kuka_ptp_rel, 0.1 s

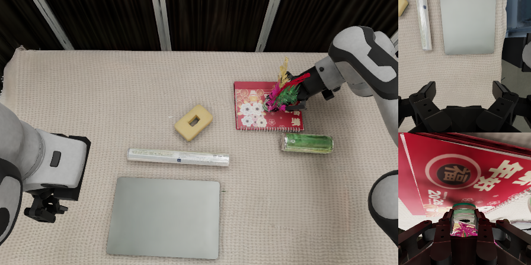R joints -28 68 29 -63 18 98 11, 673 -204 42, -27 74 -62, -95 -32 2, 28. L joints 1 -40 -1 -153 1 112 45, 330 256 303, -1 3 -100, -100 1 1, 85. Camera 241 -4 855, 36 3 -93, 7 -100 0

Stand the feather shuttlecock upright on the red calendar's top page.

R: PTP_REL {A1 0.04, A2 0.22, A3 -0.03, A4 0.03, A5 -0.04, A6 0.16, A7 -0.10}
R: GRIP(0.0)
